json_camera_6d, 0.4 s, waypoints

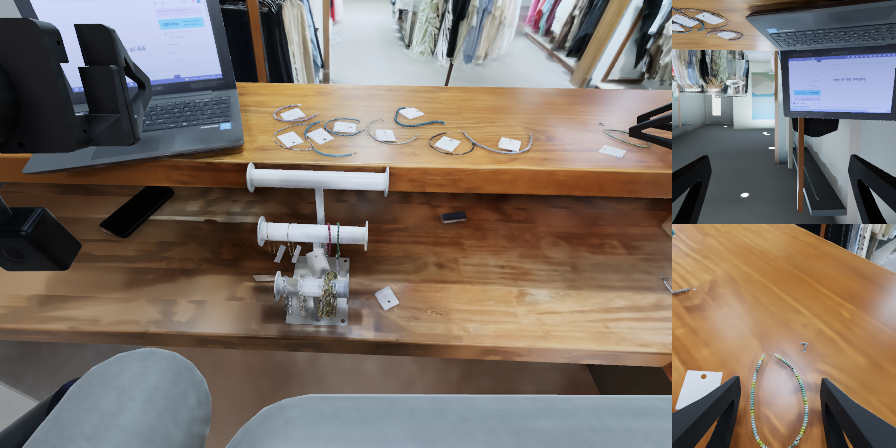R 487 -157 526, -64 -12 76, 70 -50 51, 51. L -196 -105 256, -1 -40 92, -100 1 0, 89. Base. Camera 491, 0 -70 -71
{"right": {"position": [0.487, -0.157, 0.526], "rotation": [-0.318, -0.860, -0.400, 0.700, -0.497, 0.512], "gripper": 0.051}, "left": {"position": [-0.196, -0.105, 0.256], "rotation": [0.006, 0.917, 0.398, -1.000, 0.007, -0.002], "gripper": 0.089}, "base": [0.000, 0.000, 0.000]}

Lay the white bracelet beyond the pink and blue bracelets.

{"right": {"position": [0.518, -0.125, 0.459], "rotation": [-0.332, -0.902, -0.275, 0.774, -0.428, 0.466], "gripper": 0.052}, "left": {"position": [-0.196, -0.105, 0.256], "rotation": [0.006, 0.917, 0.398, -1.000, 0.007, -0.003], "gripper": 0.089}, "base": [0.000, 0.000, 0.001]}
